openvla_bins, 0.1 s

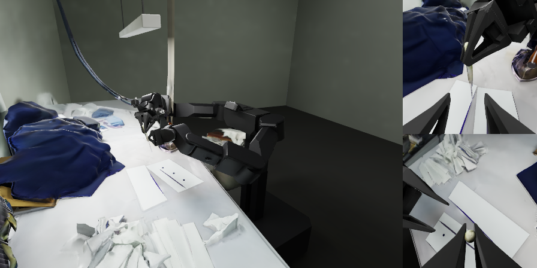R -253 -16 1101, -3 86 -51, -90 20 38, 9. L -200 12 1058, -68 10 72, 69 -25 68, 45. Base. Camera 585, 0 -94 -34

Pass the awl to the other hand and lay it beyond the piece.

128 128 128 128 128 128 0 124 129 132 128 127 128 114 128 128 128
